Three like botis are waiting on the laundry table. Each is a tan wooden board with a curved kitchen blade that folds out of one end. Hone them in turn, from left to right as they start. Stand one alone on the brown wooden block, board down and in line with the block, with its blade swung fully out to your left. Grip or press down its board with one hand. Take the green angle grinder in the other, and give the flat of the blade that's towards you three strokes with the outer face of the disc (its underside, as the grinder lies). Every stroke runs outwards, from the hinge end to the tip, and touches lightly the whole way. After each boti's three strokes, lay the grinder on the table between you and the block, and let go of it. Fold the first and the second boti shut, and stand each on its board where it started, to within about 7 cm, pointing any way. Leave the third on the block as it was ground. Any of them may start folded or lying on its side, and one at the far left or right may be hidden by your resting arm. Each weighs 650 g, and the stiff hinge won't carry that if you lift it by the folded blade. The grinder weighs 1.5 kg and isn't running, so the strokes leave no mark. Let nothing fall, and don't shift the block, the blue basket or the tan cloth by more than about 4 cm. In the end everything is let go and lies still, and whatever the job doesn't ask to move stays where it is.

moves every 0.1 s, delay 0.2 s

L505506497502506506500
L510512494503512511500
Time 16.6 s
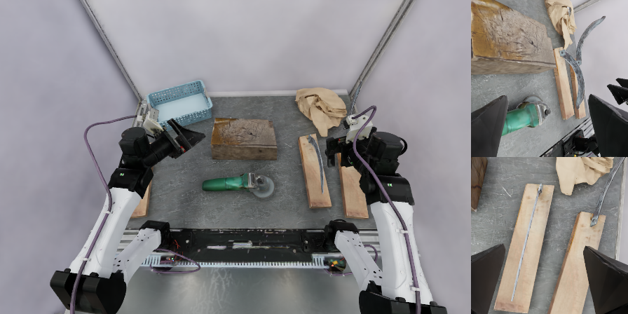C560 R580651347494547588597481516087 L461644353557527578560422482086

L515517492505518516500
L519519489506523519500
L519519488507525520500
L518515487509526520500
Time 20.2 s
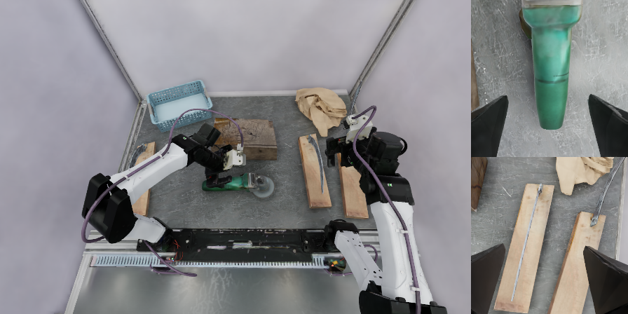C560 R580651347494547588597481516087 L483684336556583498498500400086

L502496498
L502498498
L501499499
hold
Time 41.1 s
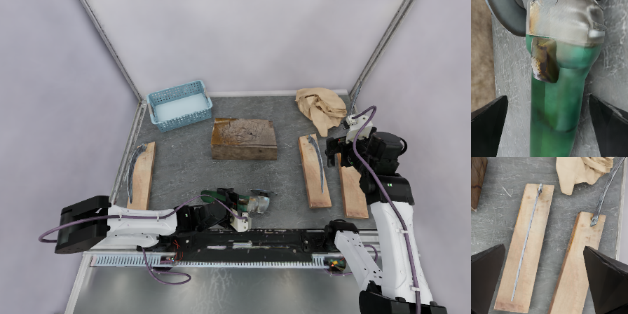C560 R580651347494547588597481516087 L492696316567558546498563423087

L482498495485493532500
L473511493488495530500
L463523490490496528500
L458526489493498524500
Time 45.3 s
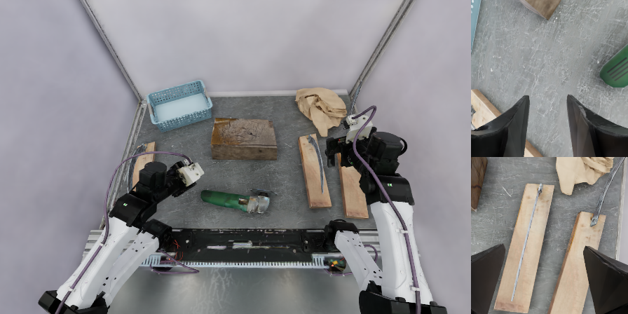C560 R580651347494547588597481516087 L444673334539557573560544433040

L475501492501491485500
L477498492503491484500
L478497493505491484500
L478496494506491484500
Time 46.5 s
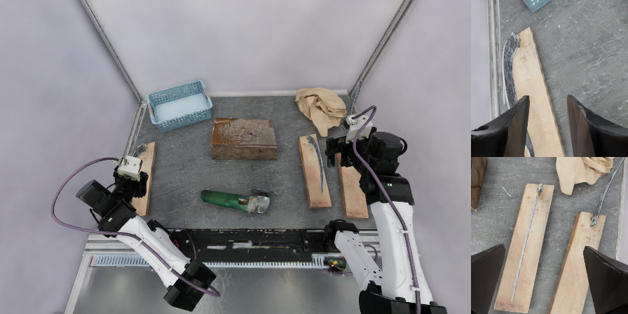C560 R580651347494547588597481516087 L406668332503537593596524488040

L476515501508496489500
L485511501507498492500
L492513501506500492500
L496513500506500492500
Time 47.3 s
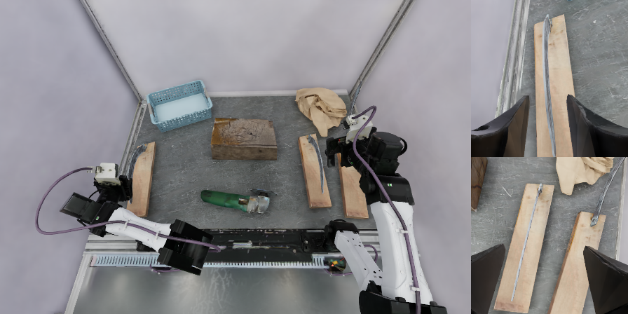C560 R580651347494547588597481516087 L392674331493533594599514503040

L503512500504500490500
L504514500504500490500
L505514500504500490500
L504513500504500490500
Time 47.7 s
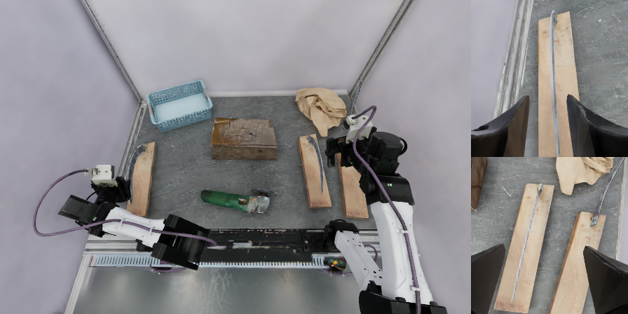C560 R580651347494547588597481516087 L389676330491533594599511506040

L505512500504501490500
L507510501504502491500
L510508502504503492500
L511506502504503494500
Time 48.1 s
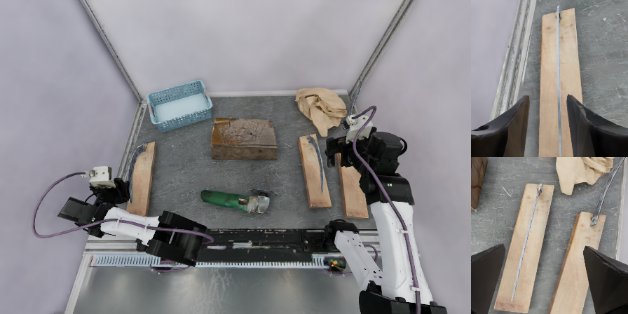C560 R580651347494547588597481516087 L387678330490533594599507508040

L511505502504503494500
L512505502504503494500
L510504502503503495500
L507502502503502496500
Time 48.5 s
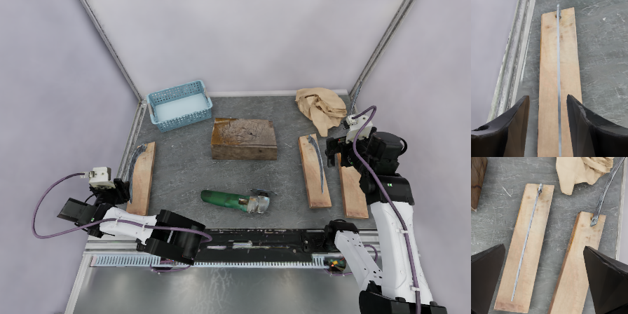C560 R580651347494547588597481516087 L388679330491532594600505507040

L504500501502501498500
L502501501
hold
hold
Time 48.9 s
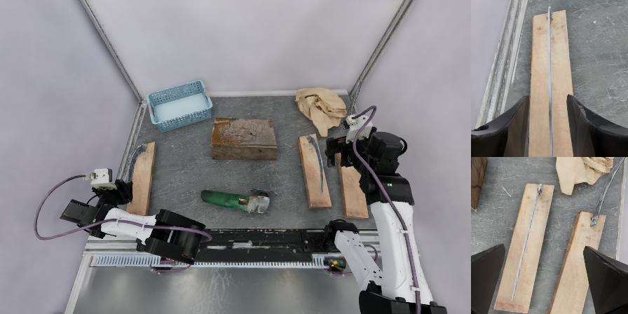C560 R580651347494547588597481516087 L390679330494530595600501506040

hold
hold
hold
L501514496501500501487
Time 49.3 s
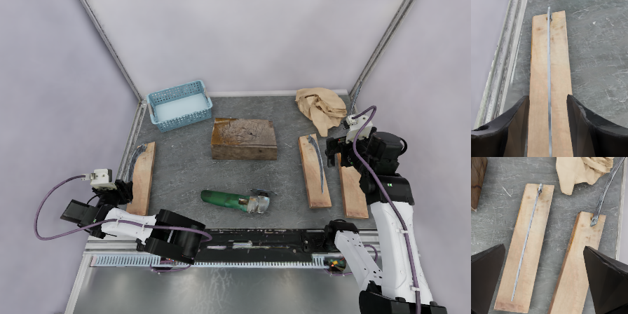C560 R580651347494547588597481516087 L390679330494530595600501506040

L501528492502500501487
L502541488503500501491
L500543488504501503500
L498526493504502506489
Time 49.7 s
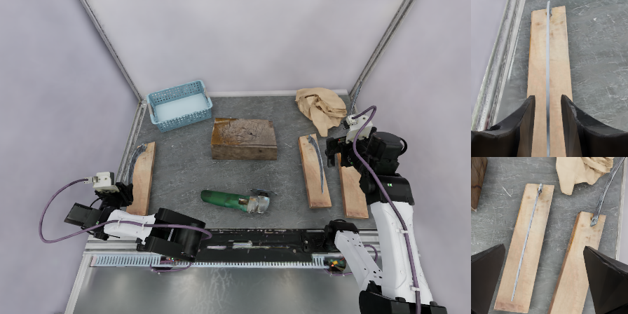C560 R580651347494547588597481516087 L391687328493530595600497508027

L497509498503503508488
L495495501503503510491
L496492502502503509500
L498495501502502506500
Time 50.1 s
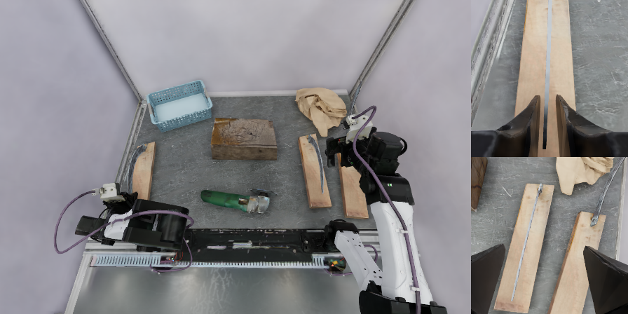C560 R580651347494547588597481516087 L391695326493528596600496508015

L499496501501502504500
L499497500501501503500
L499498500501501502485
L499499500500500501485
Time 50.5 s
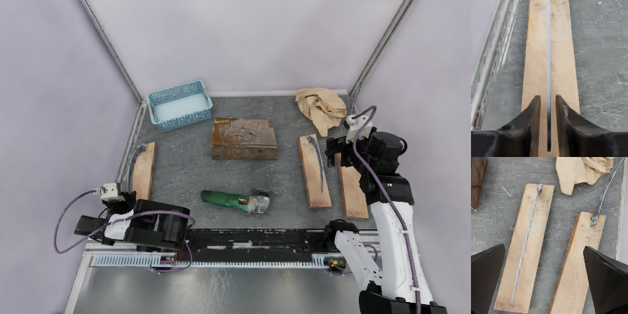C560 R580651347494547588597481516087 L391694326494526596600501506012

L500499500500500500492
hold
hold
hold
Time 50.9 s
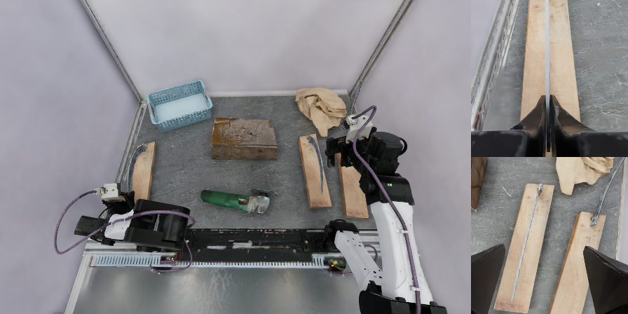C560 R580651347494547588597481516087 L391693326494526596600501506003

L500492501496500498499
L501483503493500496499
L498473505486498496499
L494466507480497497499
L493463509477496497499
L492464509476494496499
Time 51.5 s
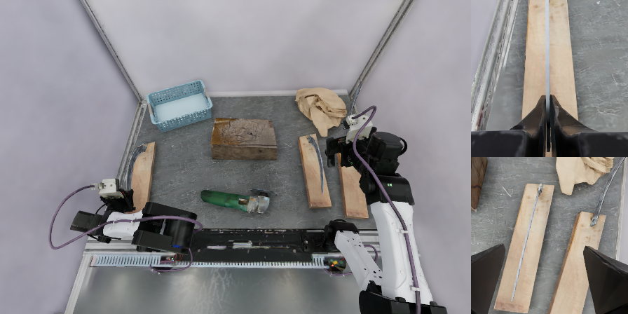C560 R580651347494547588597481516087 L391688327494535593600501505003

L492465511477493496499
L492465513477493497499
L491465516478494497499
L491466518478494498499
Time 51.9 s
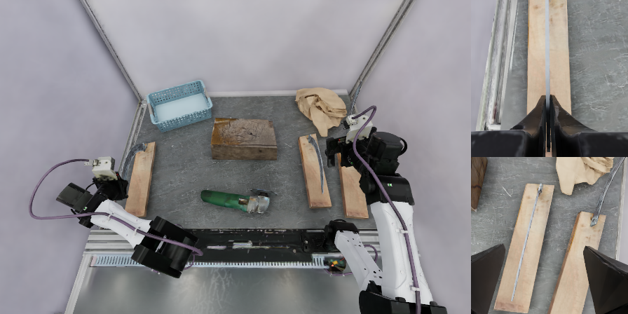C560 R580651347494547588597481516087 L390676332495555583600502504003

L492464525481497500499
L492463533484499501499
L493473525490499502499
L494483516496498502499
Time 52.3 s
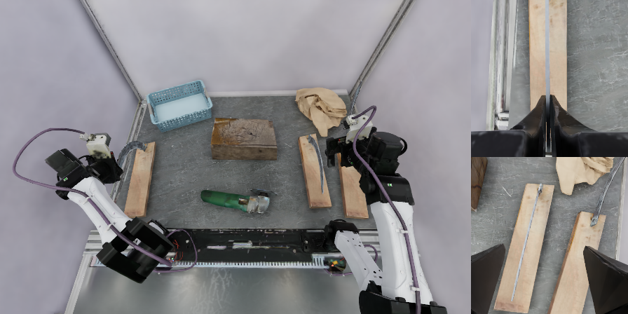C560 R580651347494547588597481516087 L389665341498573568600501502003

L496491507500497503499
L496492505501497503499
L496492505501497503529
L496492505502497503529
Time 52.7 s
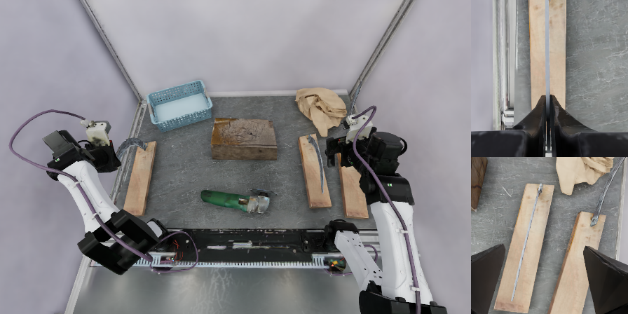C560 R580651347494547588597481516087 L389663343498575566600501502003

L496492505502498502525
L495495503501498502500
L496497500
L498500499
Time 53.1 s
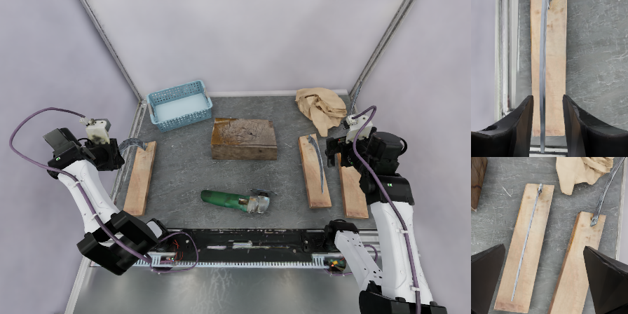C560 R580651347494547588597481516087 L389661344496574567600502503031

L499502499
L501504497502500499500
L502505496504500499500
L503508494506499499500
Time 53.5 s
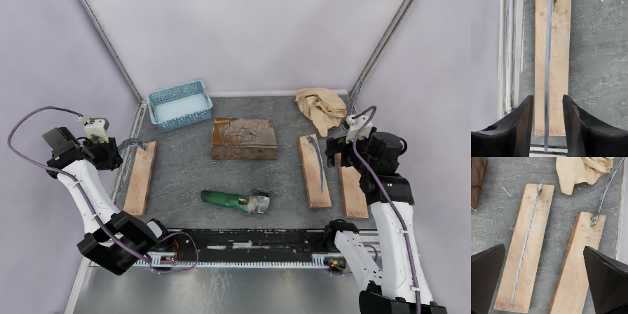C560 R580651347494547588597481516087 L388661344495574567600504504031

L506512492506500497500
L506514492506500496500
L505512495505501496500
L504509498512501497500
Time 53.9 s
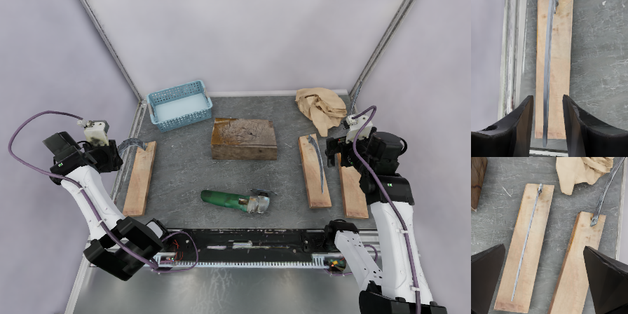C560 R580651347494547588597481516087 L388661342492570571600505506031

L504507500518502498500
L504505501524502499500
L504501504528503500500
L504497508530504501500
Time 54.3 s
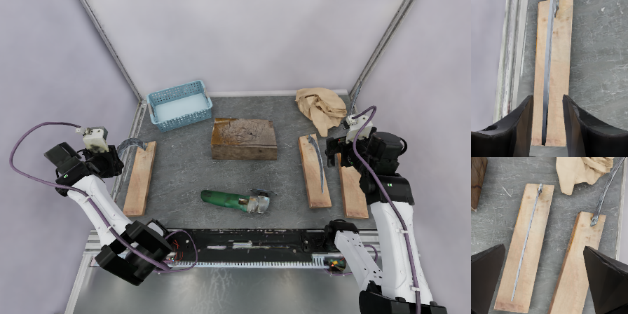C560 R580651347494547588597481516087 L388664340491561579600503509031

L503497508530505502500
L503496508522505501500
L503495507515505501500
L503495507508505500500
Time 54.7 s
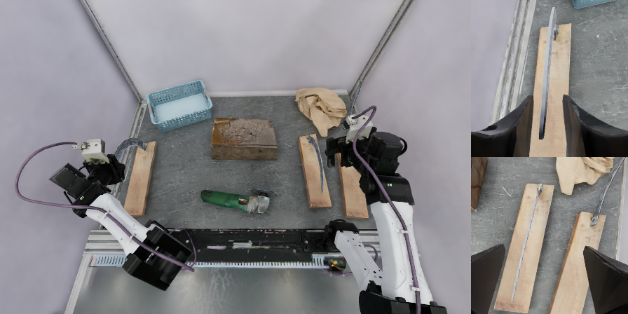C560 R580651347494547588597481516087 L388663341490537592599503510031

L504500504504504499500
L504508501502503497500
L504509500501503496500
L504509499500502496500
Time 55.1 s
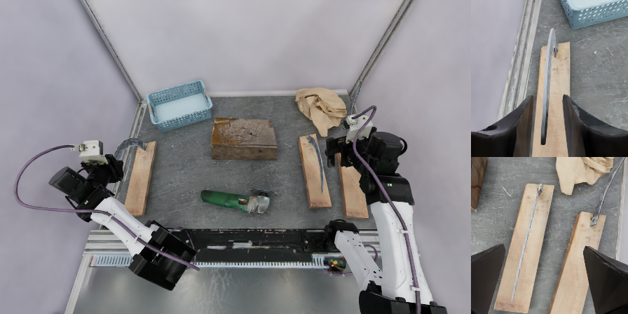C560 R580651347494547588597481516087 L388660342491532594600505508031

L502506499
L501504499
L500504499
L500504499
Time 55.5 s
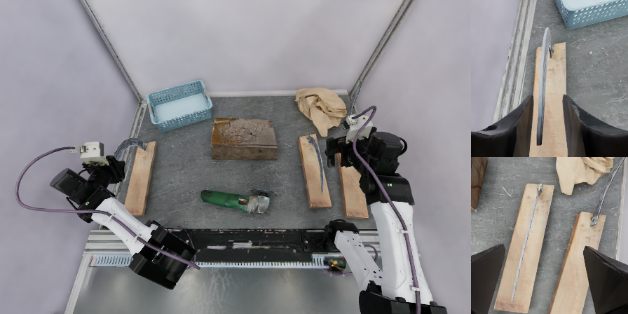C560 R580651347494547588597481516087 L389662342494531595600502506031

L500503499
hold
hold
hold
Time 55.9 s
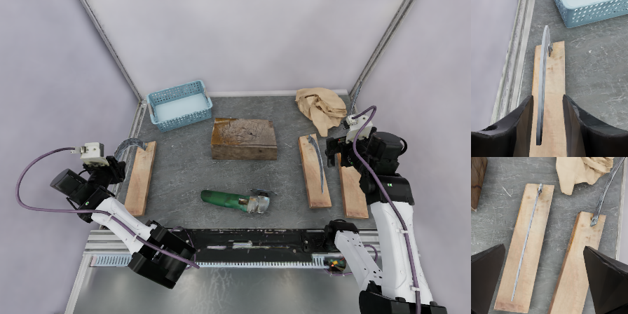C560 R580651347494547588597481516087 L389662342494531595600502506031

L500500502499500500496
L499501504
L499501504499499500485
L498500503499499500488
L499498502500499501491
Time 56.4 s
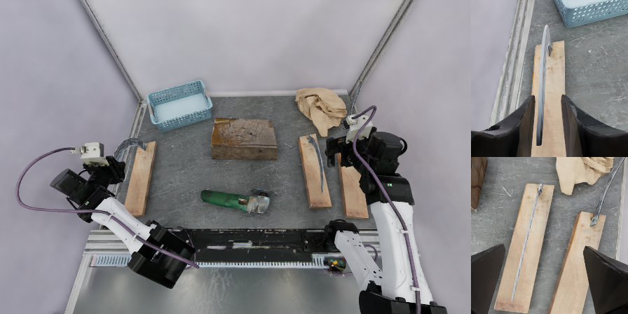C560 R580651347494547588597481516087 L389663342494532595600501506024

L498497502
L498497502
L498498502
L499497502500499502485
L499497502500500502485
